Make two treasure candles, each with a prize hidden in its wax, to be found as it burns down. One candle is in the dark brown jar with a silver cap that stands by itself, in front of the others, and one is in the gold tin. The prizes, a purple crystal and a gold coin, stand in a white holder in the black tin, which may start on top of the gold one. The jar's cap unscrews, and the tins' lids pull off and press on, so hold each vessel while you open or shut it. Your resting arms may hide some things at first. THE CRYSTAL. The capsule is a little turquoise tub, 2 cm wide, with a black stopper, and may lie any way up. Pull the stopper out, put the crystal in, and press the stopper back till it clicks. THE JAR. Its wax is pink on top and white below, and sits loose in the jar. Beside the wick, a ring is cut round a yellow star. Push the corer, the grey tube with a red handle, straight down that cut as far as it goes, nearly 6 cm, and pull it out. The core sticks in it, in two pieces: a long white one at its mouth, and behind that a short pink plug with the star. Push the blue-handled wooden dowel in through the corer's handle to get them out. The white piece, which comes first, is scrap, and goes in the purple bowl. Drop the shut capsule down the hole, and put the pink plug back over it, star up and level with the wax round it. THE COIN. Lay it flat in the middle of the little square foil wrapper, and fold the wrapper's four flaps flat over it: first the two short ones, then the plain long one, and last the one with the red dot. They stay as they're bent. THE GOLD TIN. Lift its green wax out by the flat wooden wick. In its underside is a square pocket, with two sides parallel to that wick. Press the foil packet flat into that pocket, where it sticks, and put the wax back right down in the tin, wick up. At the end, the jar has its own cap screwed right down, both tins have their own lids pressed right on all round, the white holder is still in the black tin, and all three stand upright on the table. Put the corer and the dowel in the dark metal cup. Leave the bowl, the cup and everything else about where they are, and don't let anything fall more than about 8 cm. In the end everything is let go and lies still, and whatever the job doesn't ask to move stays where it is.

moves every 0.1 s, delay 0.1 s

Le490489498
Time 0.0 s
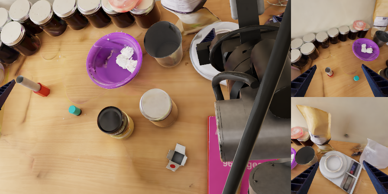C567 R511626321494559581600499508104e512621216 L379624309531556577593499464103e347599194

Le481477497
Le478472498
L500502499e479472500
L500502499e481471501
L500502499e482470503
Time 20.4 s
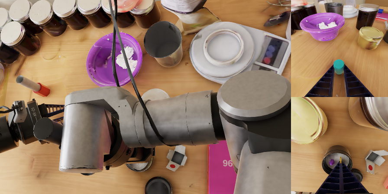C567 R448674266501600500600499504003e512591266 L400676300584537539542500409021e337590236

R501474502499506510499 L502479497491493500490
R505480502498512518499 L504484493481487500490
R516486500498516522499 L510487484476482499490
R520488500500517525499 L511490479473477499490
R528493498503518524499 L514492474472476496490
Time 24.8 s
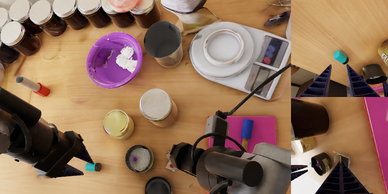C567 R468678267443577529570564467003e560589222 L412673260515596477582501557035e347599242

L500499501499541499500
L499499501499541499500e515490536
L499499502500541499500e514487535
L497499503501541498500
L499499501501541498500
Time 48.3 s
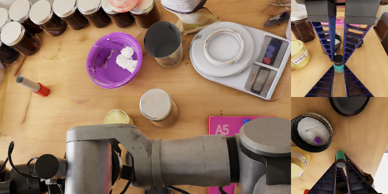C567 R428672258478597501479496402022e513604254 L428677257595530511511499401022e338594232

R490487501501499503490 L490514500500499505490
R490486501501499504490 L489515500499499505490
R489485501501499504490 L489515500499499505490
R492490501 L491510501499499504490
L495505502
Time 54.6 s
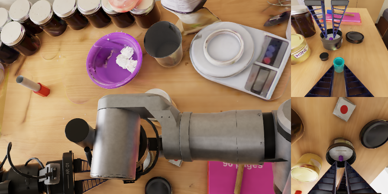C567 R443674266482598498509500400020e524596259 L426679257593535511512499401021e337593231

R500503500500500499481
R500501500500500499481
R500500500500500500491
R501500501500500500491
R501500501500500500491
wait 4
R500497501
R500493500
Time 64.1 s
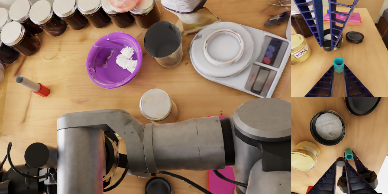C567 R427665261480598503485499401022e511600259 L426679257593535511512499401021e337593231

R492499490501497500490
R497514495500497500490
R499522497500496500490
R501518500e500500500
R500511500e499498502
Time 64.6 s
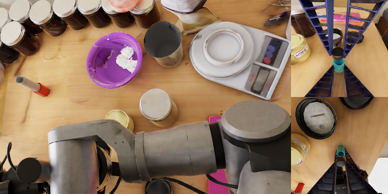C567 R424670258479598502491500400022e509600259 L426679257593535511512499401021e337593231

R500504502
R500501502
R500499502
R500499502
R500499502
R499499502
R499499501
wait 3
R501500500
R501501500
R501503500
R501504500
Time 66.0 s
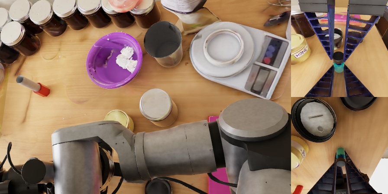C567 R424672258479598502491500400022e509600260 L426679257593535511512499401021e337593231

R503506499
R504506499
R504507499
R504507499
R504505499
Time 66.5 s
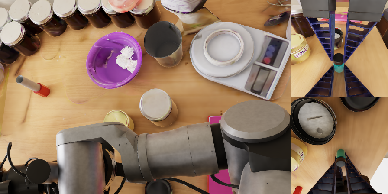C567 R425674258478598502491500400022e510600259 L426679257593535511512499401021e337593231

R504503499
R503503500
R503503500
R503503500
R503503499
R503502499
R503502499
R503502500
R503502500
R503502500
R503502500
R503502500
R503502500
R503502500
R503502500
R503502500 L500500500500500500523
R503502500 L500500500500500500523
R502501500 L500501500500500500517
hold
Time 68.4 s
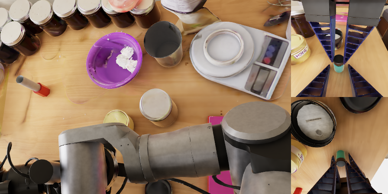C567 R425674258479598502491500400022e510600259 L426679257593534511512499401042e337592231

hold
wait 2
R501488500 L496495500
R501475500 L491489499
R502465501 L486483498
R509464499 L484479496
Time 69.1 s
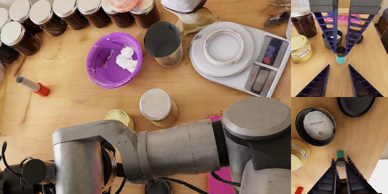C567 R428667257481598501491500400022e514598260 L422675257593535511512499401043e335589231

R526471497 L493481499500498500538
R539478495 L504484501500496500538
R547489493 L522486506500491500524
R548495492 L534488511500487500505
R548502491 L540489510500487498500
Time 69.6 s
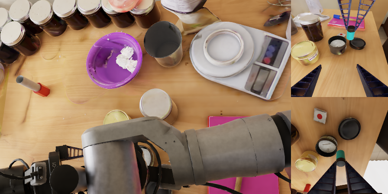C567 R451660255481598502491500400022e533591256 L427668260590536524525500403081e332586225

R548506491 L536493510500487498500
R548512490 L526496507500491498500
R546517491 L517497505500494498500
R529517493499500502490e528489470 L508499503500497500500
R513515496e513499481 L503498500
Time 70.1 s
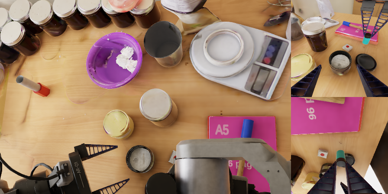C567 R474667250480598502491500400022e555584242 L439667263587535536539500408081e336593216

R502513501
R499512502
R496509501
R495506501
R495502501
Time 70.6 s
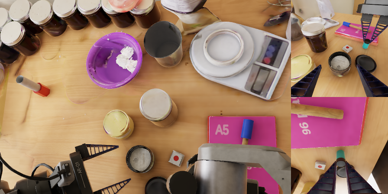C567 R477674249480598501491499400022e558585237 L440667263586535536539500408081e337594215

R496500501
R496500501
R496500501
R496500501
R497500501
R497500501
R497500501
R497500501
R497500501
R497500501
R497500501
R497500501
R497500501501500501515
R497500501501500501515
R497500500500500501511
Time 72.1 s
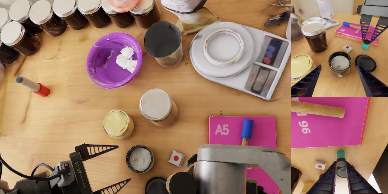C567 R477674250480598502491500400034e557585237 L440667263586535536539500408081e337594215

R496499499
R495497501
R497498502
R497498502
R499488501 L504503501
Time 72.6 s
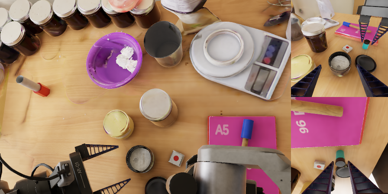C567 R476674249479598501491500400035e557585237 L440667263586535536539500408081e337594215

R499477501 L508506502
R495480501501498500540 L512514504
R491487500501497500540 L513520505
R477497497500493500534 L513522506
R465504496500490500516 L513523506
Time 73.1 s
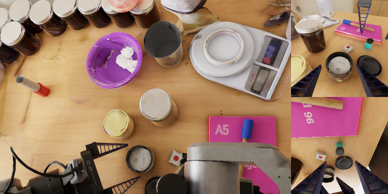C567 R473667249479598501495500400073e556584240 L445673265586534537539500408081e341599216

R464509495500490500506 L509516504
R468512496500490499500 L504508502
R478511497500493499500 L502503500
R486508498500496499500 L502501500
R495505499 L501501499500500499460
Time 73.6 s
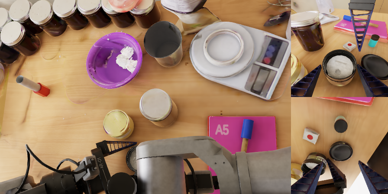C567 R456672248479598498511500401083e541594249 L448678266586535537539500408081e346604218

L501501499500500500460
L501501499500500500460
L501501499500500500460
L500501500500500500460
L500501500500500500460
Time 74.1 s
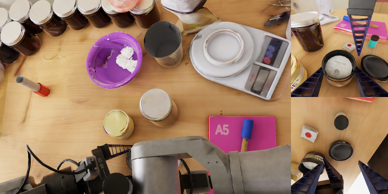C567 R456672247480598498512500401083e540595250 L448678266587534537539500408063e346604218

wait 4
R500507500
R499513499
R499518497
R499521497
R500515498
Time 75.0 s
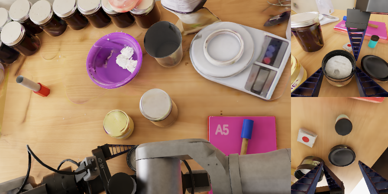C567 R456678248480598498512501401083e539596249 L448678266587534537539500408063e346604218

R500508497
R498503498499500501460
R498501498499500501460
R500501499500500500460
R500501499500500500460
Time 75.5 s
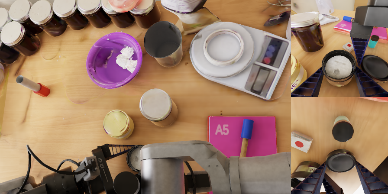C567 R456681247479598498512500401068e539598248 L448678266587534537539500408063e346604218

R500501499500500500460
R500501500500500500460
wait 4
R500494500
R500487500
R497472501
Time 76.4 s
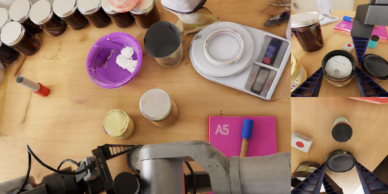C567 R457679247480598497512500401068e539596249 L448678266587534537539500408063e346604218

R496462502
R492455510
R489452516
R486467524
R484483526
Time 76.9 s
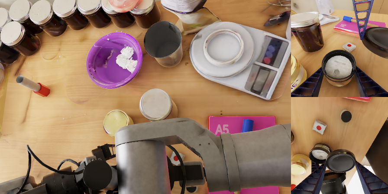C567 R453659253480598497513500401068e537590256 L448678266587534537539500408063e346604218

R483504531
R480518535
R487522524
R494520511
R498516502
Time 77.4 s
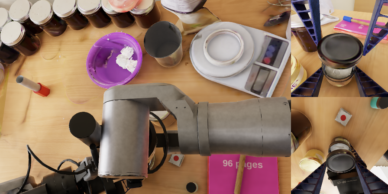C567 R447666266480598498512501401068e531590260 L448678266587534537539500408063e346604218

R499512499
R499506498
R499502498
R499500498
R499500498
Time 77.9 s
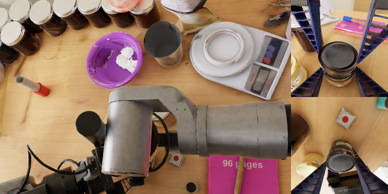C567 R447669266480598498512500401068e530592260 L448678266587534537539500408063e346604218

R499500498
R499500498
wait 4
R499503500
R499507500
R501509500
R501508500
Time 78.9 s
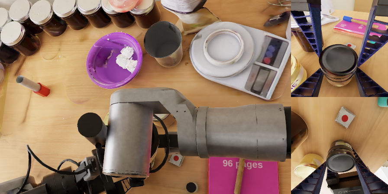C567 R447671266479598498512500401068e530593259 L448678266587534537539500408063e346604218

R501507500
R502506500
R503506500
R503506499
R504506499
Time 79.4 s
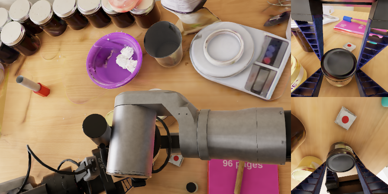C567 R446673266479598498512501401068e530594258 L448678266587534537539500408063e346604218

R504505499
R504503499
R504503499
R504503499
R504503499
R504503499
R504503499
R504503499
R504503499
R504503499
R504503499
R504503499
R503502499
R503502499499500499514 L499500500500500500514
R504503499499500499514 L499500500500500500514
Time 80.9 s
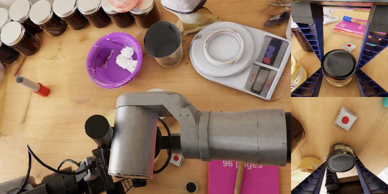C567 R447673266478598498512500401069e530594258 L448678266587534537539500408064e346604218

R503502499500500499512 L500500500500500500512
R501500500 L505494501
L505494501
L503496500
L502498500
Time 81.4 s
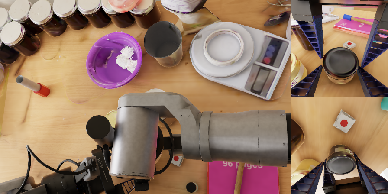C567 R448674265480598498512500401081e530593258 L448678266586534537539500408076e345603218

R499488501 L497492498
R499476501 L492485496
R495474507501504502506 L486478494
R493479511501507502506 L484473493
R482485525501513503500 L483470499500502500505
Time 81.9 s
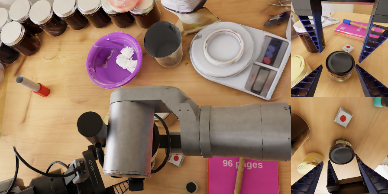C567 R447666267478598498507500400086e529592260 L443670264587534537539500408076e340597219

R469487539501519505500 L482468506500504501505
R469493542501519506500 L476481524501506501500
R473498539501516505500 L472495536501507500500
R482501527500512503500 L470510540501506501500
R487500519500508503500 L473516538501506501500
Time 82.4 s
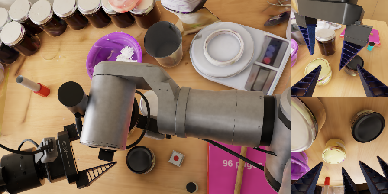C567 R434663285471595507477500403086e522593262 L431662276590533528530498405080e333586231

R493500510500504501500 L480516528501504502500
R498500504 L487512519501502502500
R500499502 L495506507
R500499502 L497503503
hold
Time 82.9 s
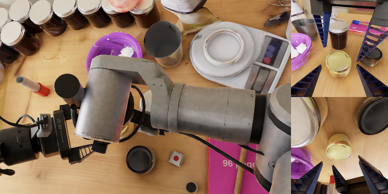C567 R432663287470595507474499403086e520594262 L426667285591534525526500404080e336586241

hold
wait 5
R499505501 L502505502
R498510503 L504509504
R499519500 L508514504
R501526498 L511519504
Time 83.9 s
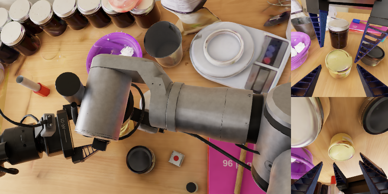C567 R431666289470595509474500404086e519594262 L428670286591534525526500404080e338589242

R502520497 L512520504
R501511497 L511520505
R499504498 L508514504
R500503498 L503507502
R500502498500500501460 L500503501500501500460
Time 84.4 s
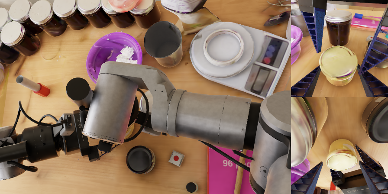C567 R431671289471595508473500404086e518597261 L433678288591534525526499404080e344596244

R500501498500500501460 L500501500500501500460
R501501498499500500460 L500500501501500500460
R501501498499500500460 L500500500500500500460
R501501499500500500460 L500500500500500500460
R501501499500500500460 L500500500500500500460
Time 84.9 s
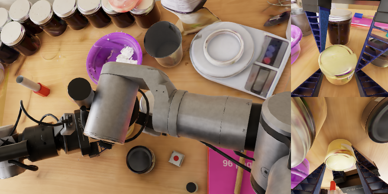C567 R431671288470595508473500404069e519597260 L433678288591534524525500403063e345596244

hold
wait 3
R501495499
R501490499
R499486501
R498484502 L497502502
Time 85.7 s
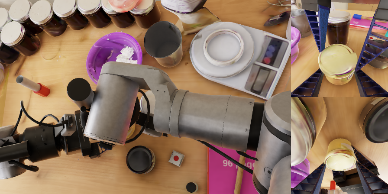C567 R432669288470595507473499404069e520596261 L433678287591534524525499403063e345596244

R498484502
R497483503
R502479500501498501490
R508474497501497500490
R521474484501495501490
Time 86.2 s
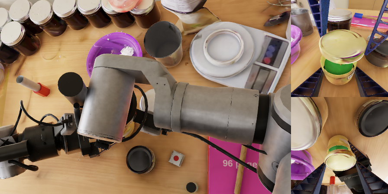C567 R435661286471595506475499403069e524593261 L433678288591534524526500403063e345596244

R531475470501493501490
R531488457500493501490
R525497451501493502490
R522509445500492501490
R518514445500492501490
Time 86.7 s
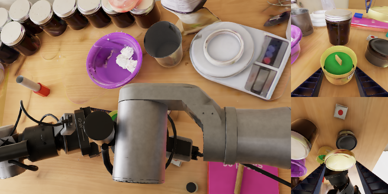C567 R449657267470595504486500401069e539591254 L433678288591534524526500403063e345596244

R515526450500493501490
R512535454499493501490e514518466
R508538469499494500490
R504538484499495501490
R501528496
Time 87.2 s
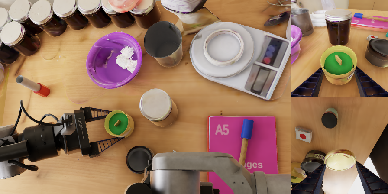C567 R455675245468595500500500400069e546597240 L433678288591534524526500403063e345596244

R501518500
R498510502
R498507502
R498503502
R498500502
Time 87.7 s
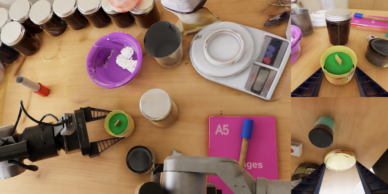C567 R455681245468595499500499400069e546599238 L433678288591534524526500403063e345596244

R498500502
R498500502
R498500502
R499500501
hold
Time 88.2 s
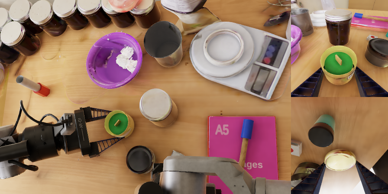C567 R455681245468595500500500400069e545599238 L433678288591534524526500403063e345596244

hold
R500500501500500500515
R500500501500500500515
R500500501500500500513
hold
hold
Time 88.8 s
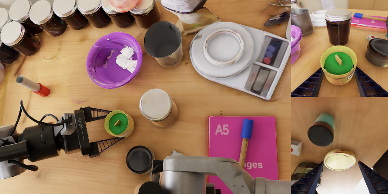C567 R455681245468595499500499400083e546599238 L433678288591534524526500403063e345596244

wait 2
R501489501
R501478501
R513468509502494500500
R528466515503489499500
R537467525504487498460
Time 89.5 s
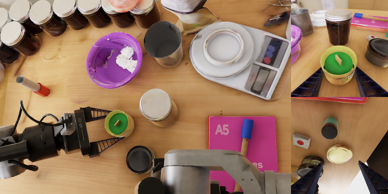C567 R462670247470595498508500400084e550590241 L433678288591534524526500403063e345596244

R540468528504485499460
R532468537504485499460
R521468541504486499468
R496474545504487499481
R477480542503488498493
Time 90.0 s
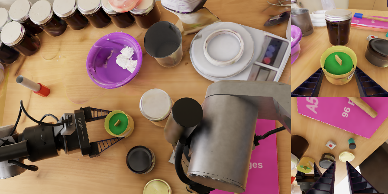C567 R475656263474596493535503406020e555571250 L433678288591534524526500403063e345596244

R460486537503486499500
R452491535503485499500
R447497530503485499500
R446501527503485499500
R448509522501485499500
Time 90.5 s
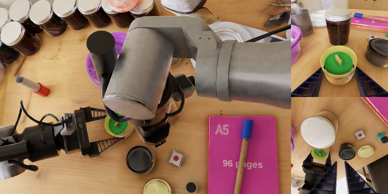C567 R450652280478597491561506421020e531574267 L433678288591534524526500403063e345596244

R449515522501485499500
R461522517501488499500
R473526512501491499500
R487523507501494499500
R495516504500496499500
